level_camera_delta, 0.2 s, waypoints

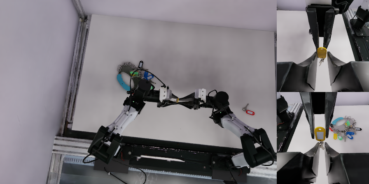R 201 1203 244, -99 3 11, 11 0 99, 8. L 174 1174 242, 99 12 -8, -7 -2 -100, 21. Camera 1369, 0 97 23, 100 0 0

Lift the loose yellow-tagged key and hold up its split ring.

R498501496497499493499 L500500500500500500486
